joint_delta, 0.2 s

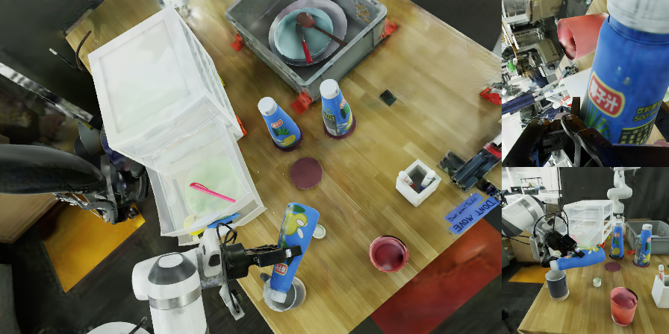R joints 12 25 11 -131 -79 111 78, 518 -4 141, 30 -83 -48, 11 53 -84, 67. Camera 467 -203 979, 26 35 -90, 11 -94 -33

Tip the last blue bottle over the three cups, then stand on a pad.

R436479517546658541222460
